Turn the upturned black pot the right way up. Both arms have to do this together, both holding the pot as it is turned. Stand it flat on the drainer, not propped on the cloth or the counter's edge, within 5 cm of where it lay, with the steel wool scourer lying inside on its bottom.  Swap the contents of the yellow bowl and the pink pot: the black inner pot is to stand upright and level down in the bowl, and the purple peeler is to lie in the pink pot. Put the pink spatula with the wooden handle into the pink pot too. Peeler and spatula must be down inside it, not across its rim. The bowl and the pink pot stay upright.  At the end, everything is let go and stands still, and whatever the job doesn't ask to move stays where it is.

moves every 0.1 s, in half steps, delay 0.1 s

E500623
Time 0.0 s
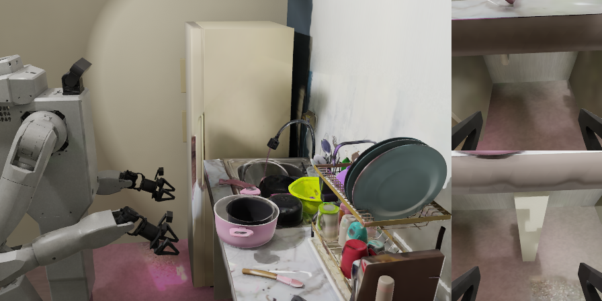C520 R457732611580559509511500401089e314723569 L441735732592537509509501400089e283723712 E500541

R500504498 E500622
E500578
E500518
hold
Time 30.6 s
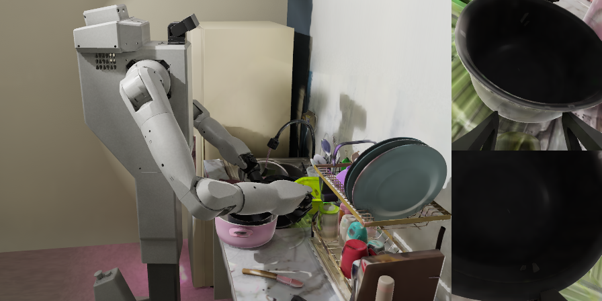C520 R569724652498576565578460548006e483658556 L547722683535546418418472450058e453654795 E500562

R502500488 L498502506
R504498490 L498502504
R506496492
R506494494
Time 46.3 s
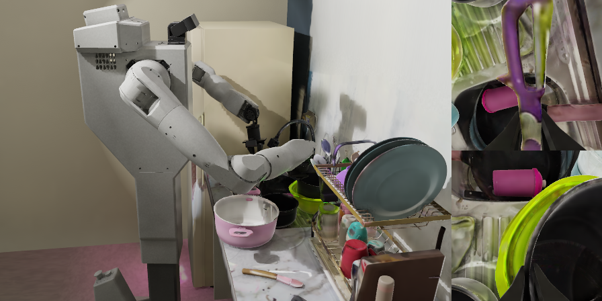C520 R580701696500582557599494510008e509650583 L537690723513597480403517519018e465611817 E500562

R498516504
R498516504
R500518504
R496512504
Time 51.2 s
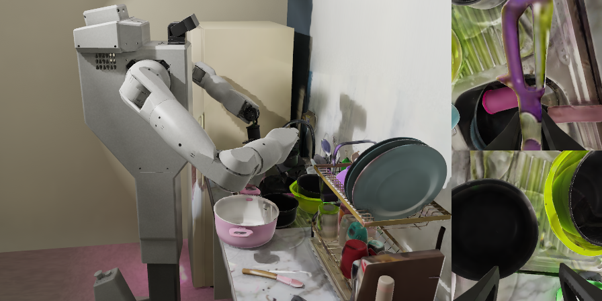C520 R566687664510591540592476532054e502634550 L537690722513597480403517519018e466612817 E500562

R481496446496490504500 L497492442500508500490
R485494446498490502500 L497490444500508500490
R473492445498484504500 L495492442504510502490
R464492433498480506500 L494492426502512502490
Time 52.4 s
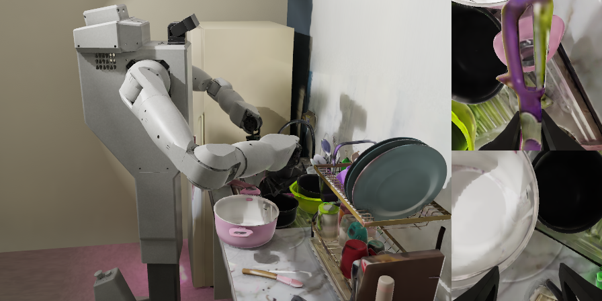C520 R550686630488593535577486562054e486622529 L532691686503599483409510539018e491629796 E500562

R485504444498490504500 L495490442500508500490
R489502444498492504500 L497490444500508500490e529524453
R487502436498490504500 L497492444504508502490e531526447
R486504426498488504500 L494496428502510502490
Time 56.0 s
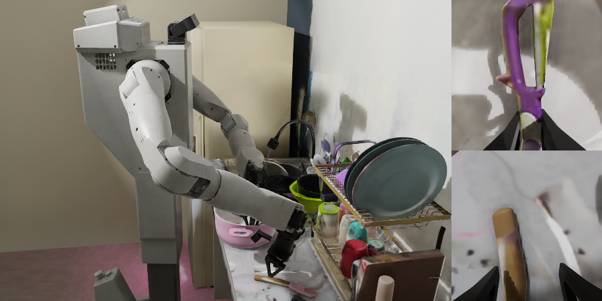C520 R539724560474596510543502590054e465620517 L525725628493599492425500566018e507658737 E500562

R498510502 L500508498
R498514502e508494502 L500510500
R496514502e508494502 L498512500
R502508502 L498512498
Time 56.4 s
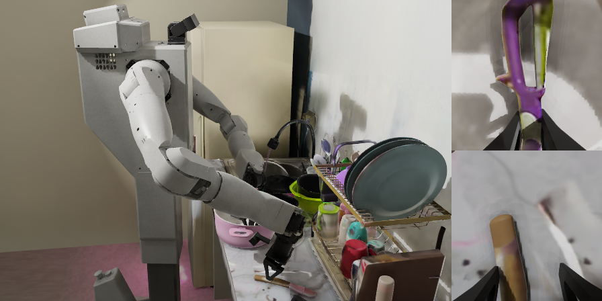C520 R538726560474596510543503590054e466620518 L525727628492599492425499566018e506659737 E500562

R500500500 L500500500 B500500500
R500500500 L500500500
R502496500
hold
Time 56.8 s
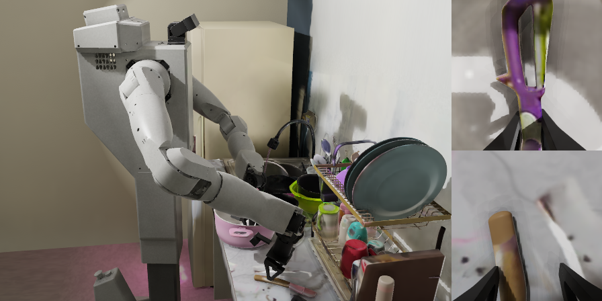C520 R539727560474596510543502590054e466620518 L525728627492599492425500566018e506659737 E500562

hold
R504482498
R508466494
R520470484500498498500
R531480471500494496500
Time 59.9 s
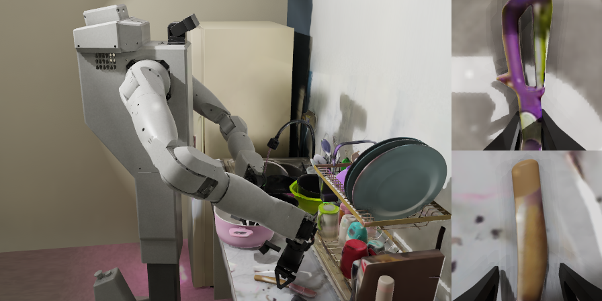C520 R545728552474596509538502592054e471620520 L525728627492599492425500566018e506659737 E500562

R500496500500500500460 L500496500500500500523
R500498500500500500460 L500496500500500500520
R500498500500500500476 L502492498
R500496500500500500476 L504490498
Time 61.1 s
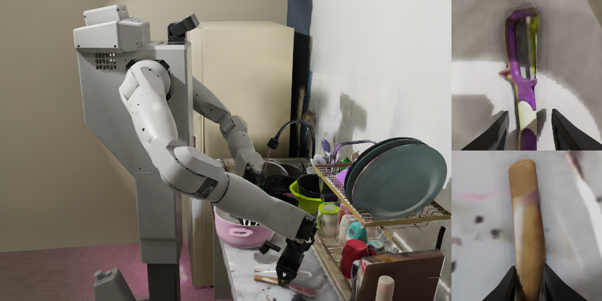C520 R545728552474596509538502592024e470620519 L524725627492599492426499567039e507658737 E500562

R500430498 L508420502
R508408492 L506408502e524468509
R510394492 L504402500e528464507
R510388494 L506402500
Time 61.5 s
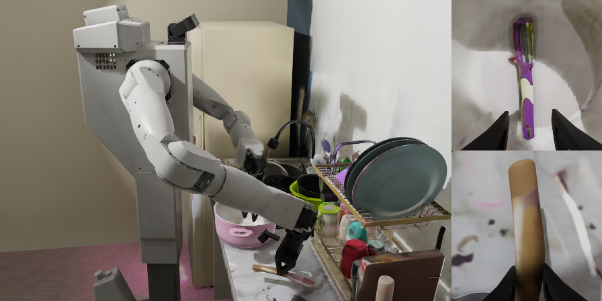C520 R544716553473596509538502592024e468615516 L524710627491599492425499566039e511653738 E500562

R508386496 L504404502
R508386496 L504404502
R508428496 L506438500
R506468496 L504476500e516474502
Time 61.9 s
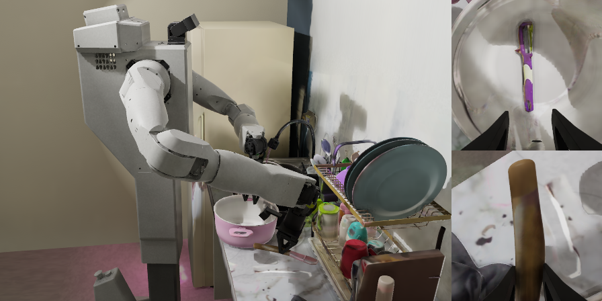C520 R545696552473596509538502592024e464607513 L524692627492599492425500567039e517647739 E500562

R500496498 Le508484504
R496502500 L498504504
L504498502
R502496500 L504496502
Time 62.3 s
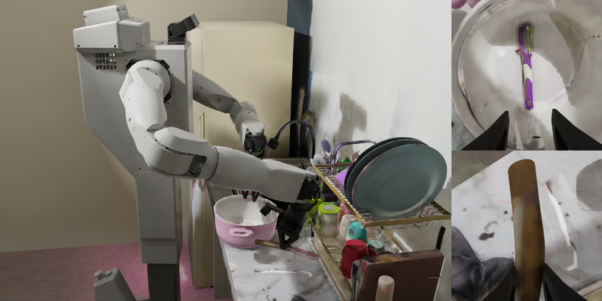C520 R545694552474596509538502592024e463606512 L524691627492599492426499567039e519644739 E500562

R500496500 L504496502
L502498502
hold
hold
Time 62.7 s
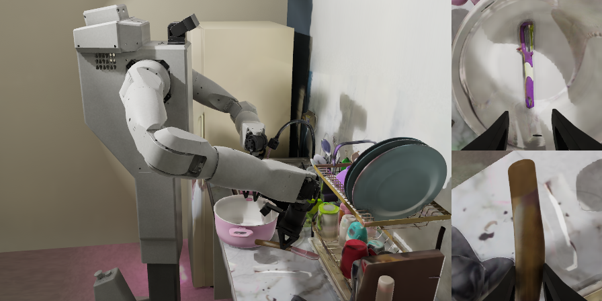C520 R545694552474596509538502592024e463606512 L524691627492599492426500567039e519644739 E500562

hold
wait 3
R491496528 L505496528492490502529
R481492556500502500490 L509496556486478502529
R480492561 L508502566488478504516
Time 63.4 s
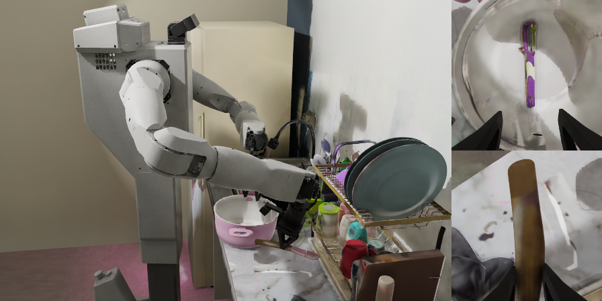C520 R545694554475596509540502592024e463606512 L526689629493599488423502563059e517645742 E500562

R478494563502502500490 L500512570488480506500
R474494567 L498504566484478506500
R475496559500502502490 L495500558486480506500
R476494563 L500508566488480504500
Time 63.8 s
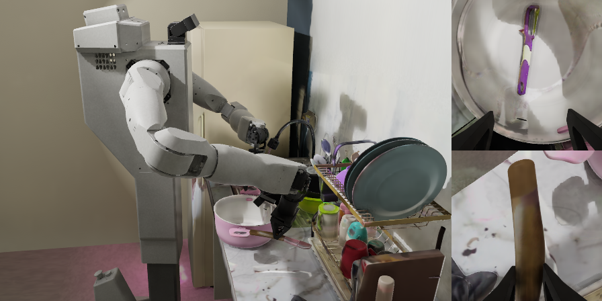C520 R541693567476597510541501591024e464606512 L529689641493597476413506550067e507649759 E500562

R476494569500502500490 L504506570486478504500
R477494559 L493502558486482506500
R476496563500502502490 L498508566488480506500
R474496567 L500504568486478504500e409524558
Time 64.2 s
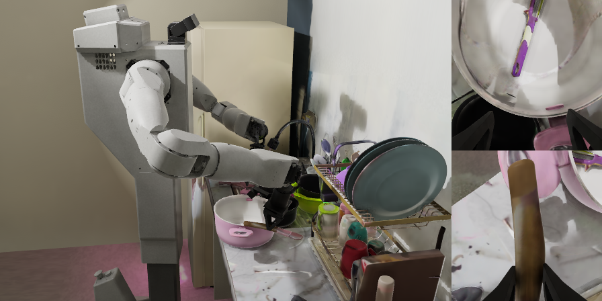C520 R537692577476596510543501590024e465608513 L531689652495594467407508537067e496652771 E500562

R477494559500502502490 L493504558486482504500e415522546
R476494565 L494508562486480506500e409518550
R474494567500502500490 L492510570484476508500
R477496559500502500490 L494508560486480506500
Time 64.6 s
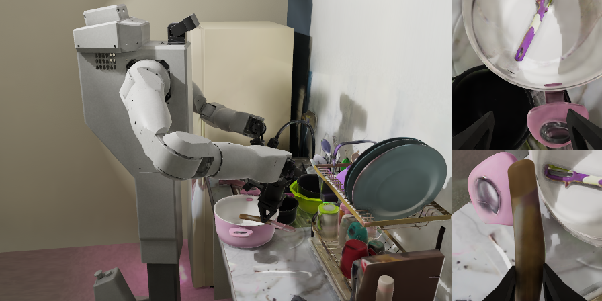C520 R533692590476596511546502589024e468610515 L534689665500590456402509520067e480656781 E500562

R474494563502502502490 L494508562486480506500
R474494567 L496506566484478506500
R477494559e516522516 L493506556488482504500
R476494565500500500490e518524518 L492510560488482506500
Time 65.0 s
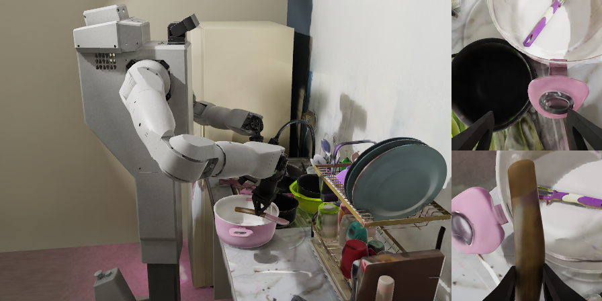C520 R529691602476596511548501588024e472613517 L536689677505585447400508503067e465655790 E500562

R472498569500504502490 L496506562484478506500
R474496561 L495506556486480504500
R476494565502500500490 L492510562486480506500e425488526
R474496567500502500490 L492508564484478506500
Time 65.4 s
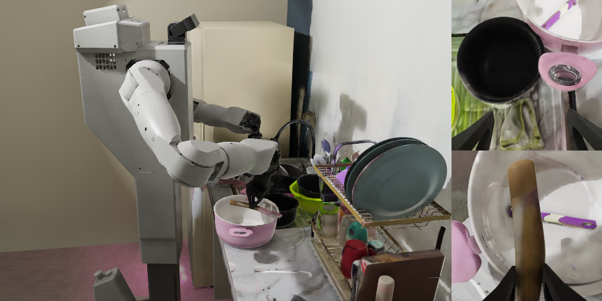C520 R525691613476596512549501587024e475617520 L538689688511580441401506489067e454654796 E500562

R475496559 L493506556486480506500
R477504559502500502490 L492510564484478506500e427480524
R477510559500502502490 L492512568482476506500
R479512547 L489514558486480506500
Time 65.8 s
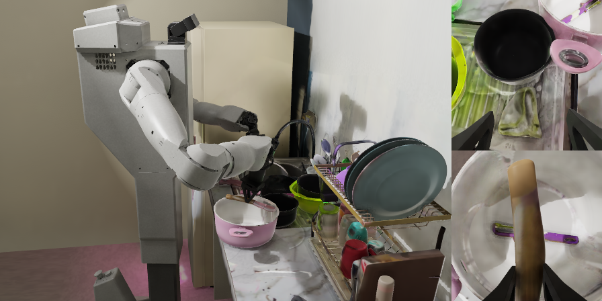C520 R521691625477596513552501586024e481621525 L539688700519572434404501473067e441651800 E500562

R483528536 L488516564486478506500e428482512
R489544524 L488516564484478506500
R492534510 L487514544488484506500
R492520504 L487516530492488506500
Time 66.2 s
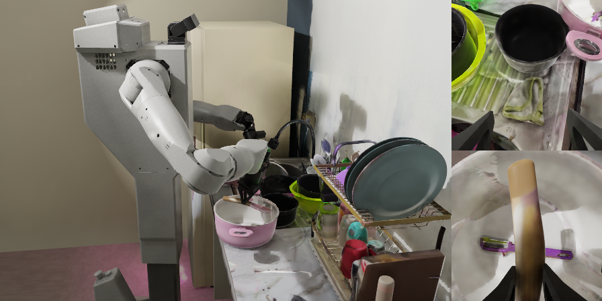C520 R518697631476596512551501586024e484626529 L539689712528567431409496460067e429649802 E500562

R498528504 L487510540492486504500
R502544504 L491506560490480504500
R498548502 L490514562490480506500
R490542500 L481522558494482508500
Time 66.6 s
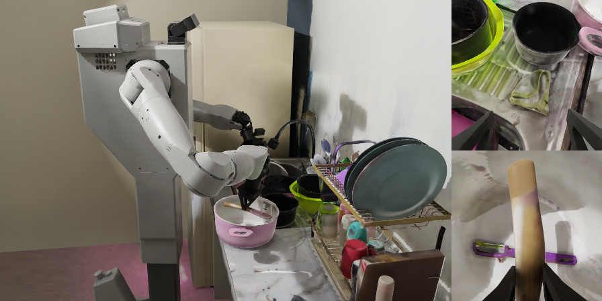C520 R519704632477596513552501586024e484628530 L540689723535563431414492450067e421647803 E500562

R496534502 L480520561498482508500
R500534502 L482516570500480508500
R500522502 L487514544500486506500
R496518502 L481516542500488506500
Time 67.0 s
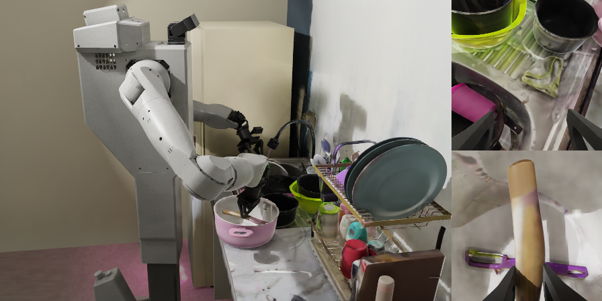C520 R518712632476596512552502586024e483631532 L538691736541564435422488439067e412645802 E500562

R496520500 L479516553500484506500
R496524502 L480516571500480508500
R496516500 L481518542500488508500
R496512502 L479518543500488506500
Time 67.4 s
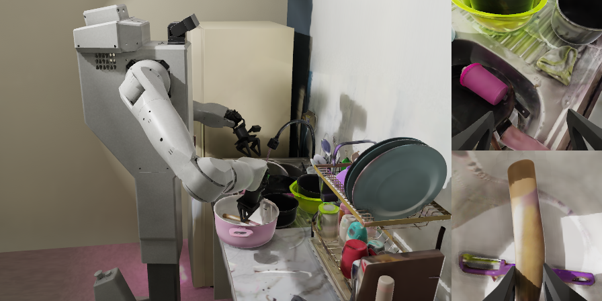C520 R518716632476596512552502586024e483633533 L536694747546565440429486431067e405644801 E500562

R498514502 L477514555500484506500
R498518502 L474516569500480506500
R498512500 L477518543500488506500e465512473
R496512502 L477518543500488506500e467516469
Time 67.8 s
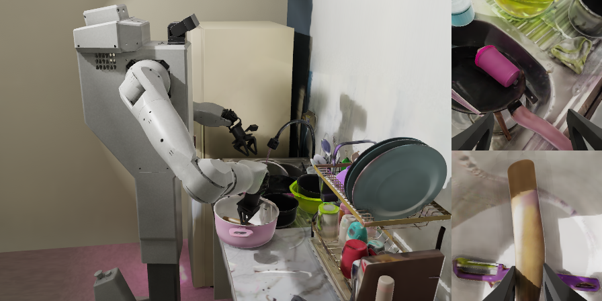C520 R518719632476596512552502586024e483634533 L533696758550567445437484424067e399643799 E500562

R498514502e490512504 L481516554498482506500
R498518502e490514506 L482512572500478504500
R492514502 L481516546500486506500
R494504502 L485518542500486506500
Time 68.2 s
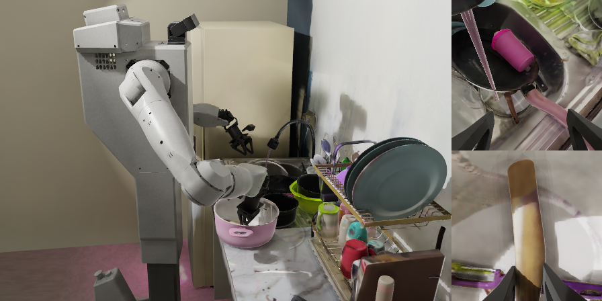C520 R518722632476596513552502586024e482636534 L530699769553569451446483417067e394646794 E500562

L493518554500482508500e489522472
L496520574500476508500e491528468
L499512546500484504500
L513510536500484502500
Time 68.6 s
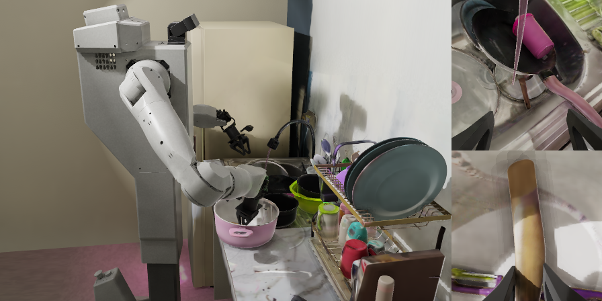C520 R517723632475596512551502586024e482637534 L528703780555572458458480411067e392649790 E500562

L529512547502478502500
L537512559502476500500
L547514549502476498500
L559514539504476498500
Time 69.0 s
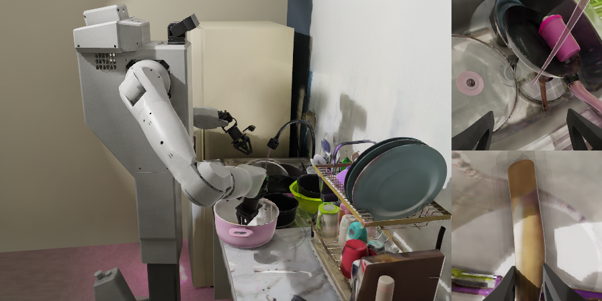C520 R517723632475596512551502586024e482637534 L534706790560573468472482406067e395654787 E500562

L567510530502478496500
L571506524502480494500e554528491
L573506522504480496500e558524493
L572506516504484498500
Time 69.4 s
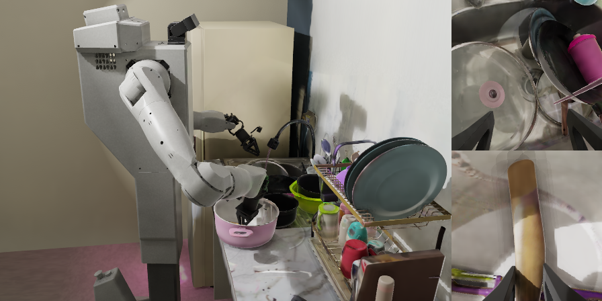C520 R517723632475596512551502586024e482637534 L544709796565573478486484402067e403661784 E500562

L576500518502482496500
L579500520502482494500
L574506516502482496500e566522486
L574508512504482496500e566516488
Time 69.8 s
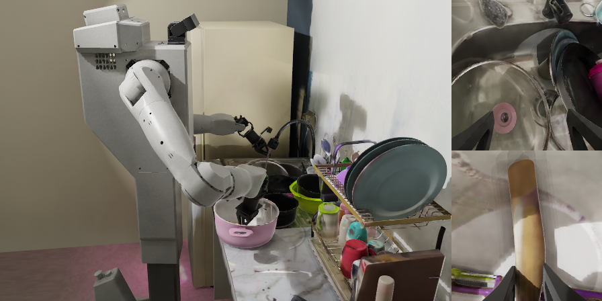C520 R517723632475596512551502586024e482637534 L558711801568572489498487401067e416667781 E500562

L574504516504482496500
L577500520504482496500
L578502518502482496500
L576508512502482496500
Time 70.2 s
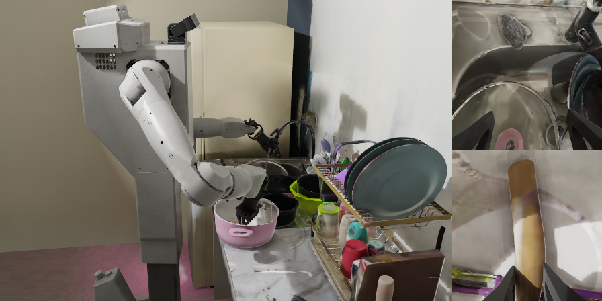C520 R517723632475596512551502586024e482637534 L574715805570571501512490401067e430671777 E500562

L570506512502484496500e568504484
L548500505502490496500e542494499
L538496507502492498500
L534496519504490498500
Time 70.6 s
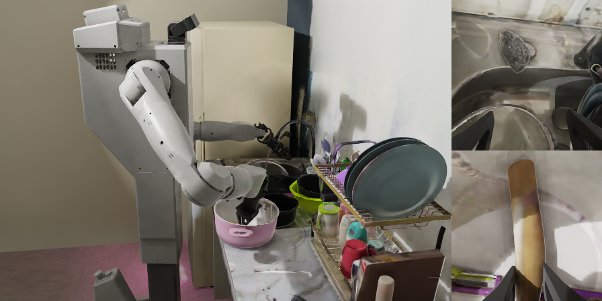C520 R517723632475596512551502586024e482637534 L585718806570571508521491403067e442674773 E500562

L534500511502490498500
L532498499500494496500
L524502495500496498500e520492503
L518504504e514488510
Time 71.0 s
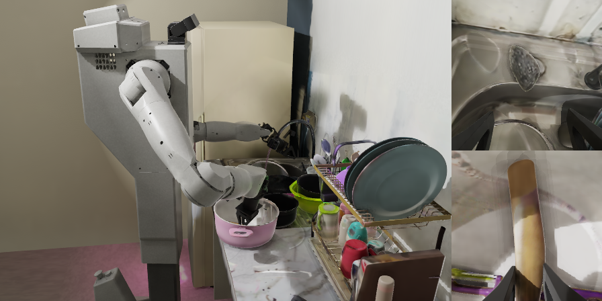C520 R517723632475596512551502586024e482637534 L591718809571569514527492404067e448674772 E500562

L514498506502496500500
L516490516502494498500
L518492506
L516498502500496498500
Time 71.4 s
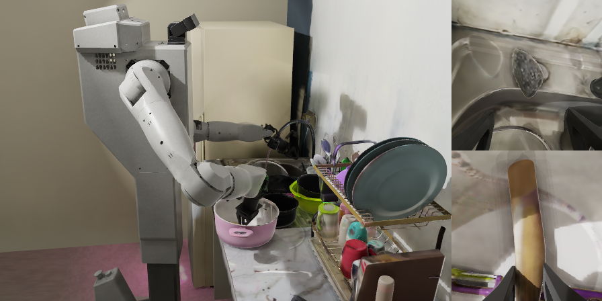C520 R517723632475596512551502586024e482637534 L593718810570570516530493405067e451673772 E500562

L510500500
L504500496e500492508
Le496490512
hold
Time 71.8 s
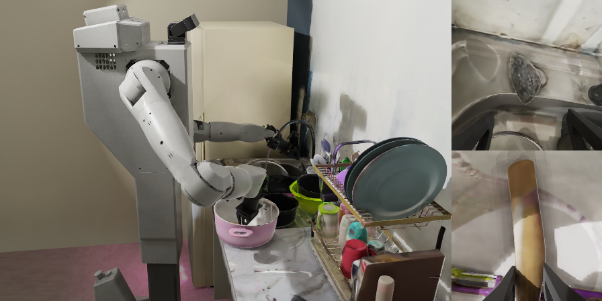C520 R517723632475596512551502586024e482637534 L596719809570569516531491405067e453673771 E500562

L498494508
L498496504
hold
hold
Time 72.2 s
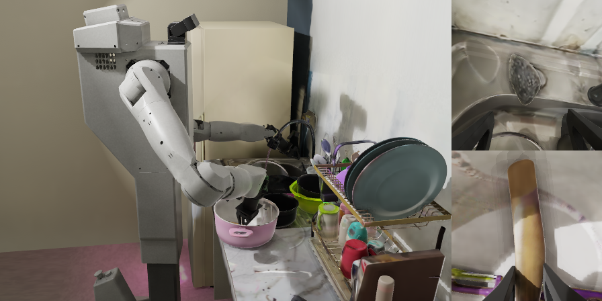C520 R517723632475596512551502586024e482637534 L596718810570569517531492405067e454672772 E500562

R500498500500502500515 L518516508500496502508
R500498500500502500515 L538532517498492502508
R500484500500500500513 L553538523496490502505
R500472500 L560528519494490500500
R506452496 L548520511496494500500
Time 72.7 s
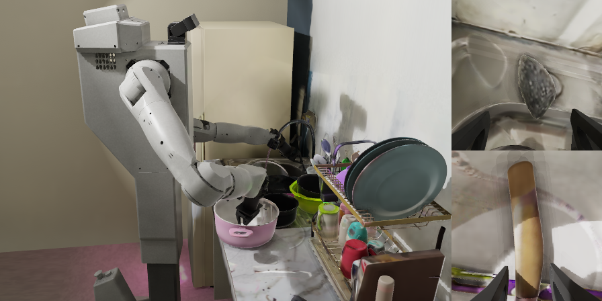C520 R517723632475596512551502586037e482637534 L600726814568571520536492407075e460672771 E500562

R514434492 L534514505
R520422490 L522514503
R518420488 L516522504
R508450492 L512512500
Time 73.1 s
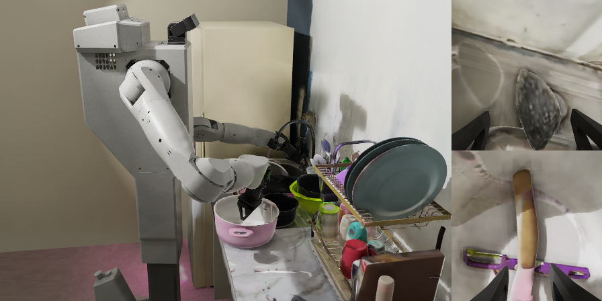C520 R519710631475596513551502586037e482632532 L607731816567571521538491408075e470670769 E500562

R502454494 L512500498
R494446496 L512496498
R492446494 L510498500
R498452494 L506500498
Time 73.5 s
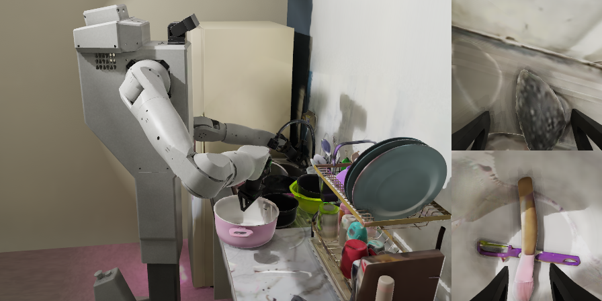C520 R519701631475596513551502586037e483629530 L608733817567571521538491408075e472669768 E500562

R496460494 L506500498
R492468496 L508498496
R492474498 L508496496
R496478498 L508494496
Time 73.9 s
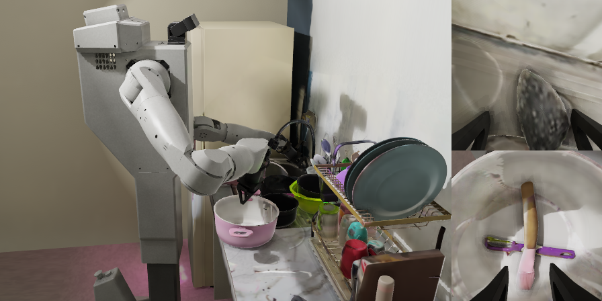C520 R518694630475596513551502586037e482626528 L608734817567571521539491408075e473669768 E500562

R496480498 L506496498
R496480498 L504496498
R496482498 L504496498
R498488498 L508500498
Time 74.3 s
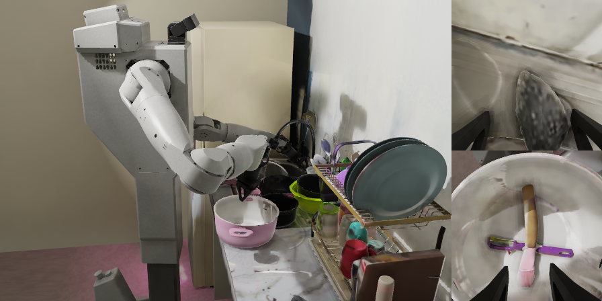C520 R517691630476596513551502586037e482625527 L608734817567571521539491408075e474668768 E500562

R498492498 L510504498
R498496498 L506502498
R500496498e502486496 L500502496
R500496498e502486496 L500502496
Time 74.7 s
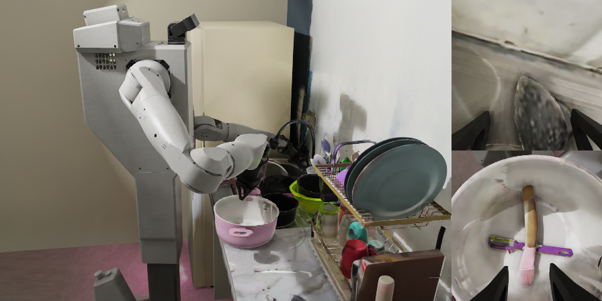C520 R517690630476596513551502586037e482624527 L610734817568571521538491408075e475668768 E500562

R502494496
R500496498
L498502496
L498502496
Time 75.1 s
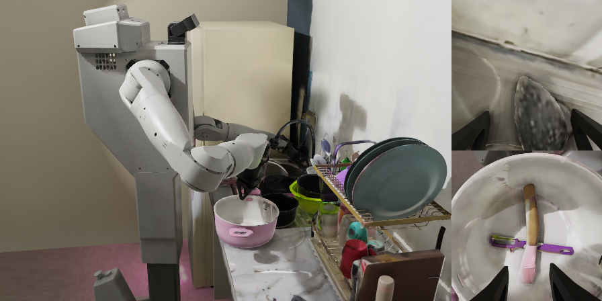C520 R517690630476596512551502586037e483623527 L610734817568571521538491408075e475668768 E500562

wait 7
L500498498500500500460
L502498498500500500460
L504498492498502500460
L504496490498502500460
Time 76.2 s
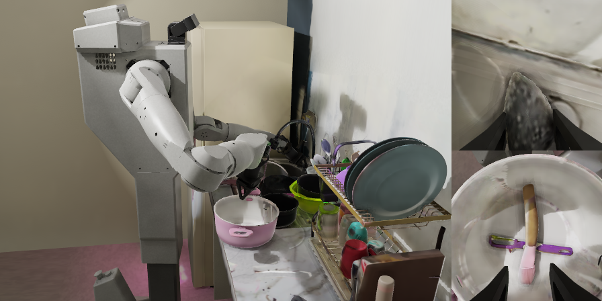C520 R517690630476596512551502586037e483623527 L609735818567570522539492408039e475668768 E500562

L502498490498502500463
L502498492498502500463
L502496492498500500463
L502496492
L498482492
L494468492
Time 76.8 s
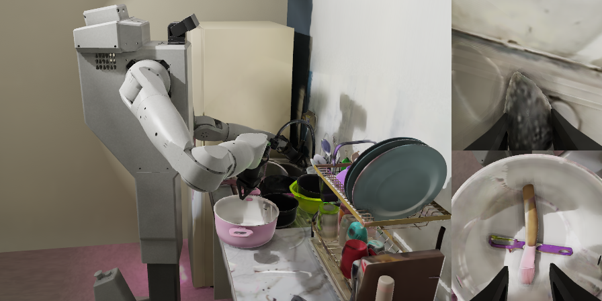C520 R518690630476596512551502586037e483623527 L609735817567571521539491408037e474668768 E500562

L480454500
L466444515
L448432519506498498490
L436426519506498498490
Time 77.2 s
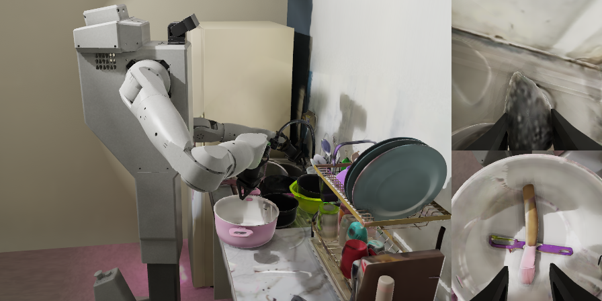C520 R517690630476596512551502586037e483623527 L606728813567572518537488408037e467671768 E500562

L430424516
L430428514
L458452511
L484476512e478490518
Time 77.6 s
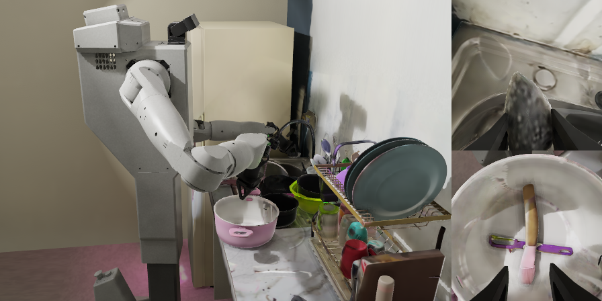C520 R517690630476596512551502586037e483623527 L594716814568571518537489408037e454673771 E500562

L498486514e496488516
L500482516
L500480522506498498490
L500482520
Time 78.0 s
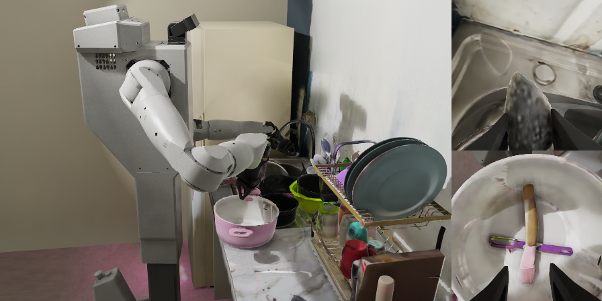C520 R518690630476596512551502586037e483623527 L592716813567572518537489408037e452672773 E500562

L500488514
L500492506
L500494502
L500496500
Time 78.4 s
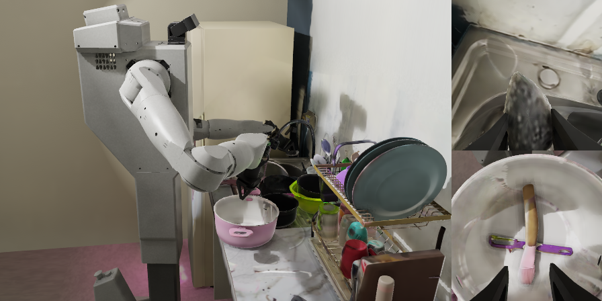C520 R518690630476596512551502586037e483623527 L593715815568571520537490408037e451672774 E500562

L500494500
L500494500
L500496500
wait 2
L472494491500510500490
L444492481502522498490
L426494482502526500490
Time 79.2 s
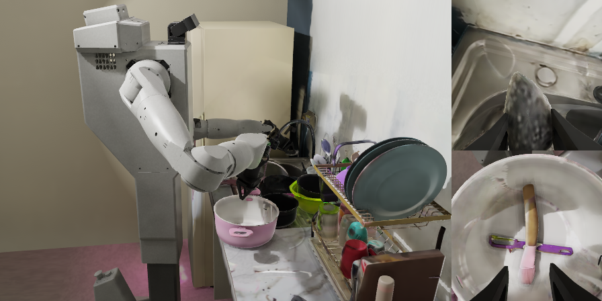C520 R517690630476596512551502586037e483623527 L591713813570570517533490406037e448671776 E500562

L420498486504526500490e406458564
L422496484504526500490e410450564
L425490480504528498490
L421492476504528500490
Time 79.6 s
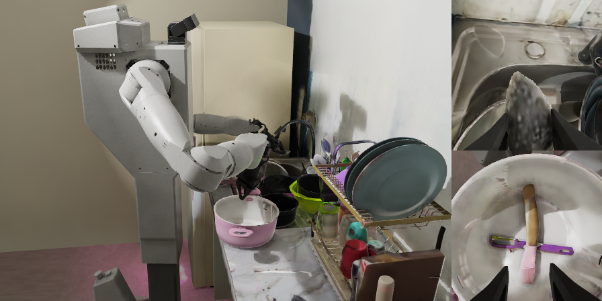C520 R517690630476596512552502586037e483623527 L577712809573569505515491402037e431665786 E500562

L419494478504528500490
L419498476504528500490e425442544
L419496478504528500490e429440540
L417494476504530500490
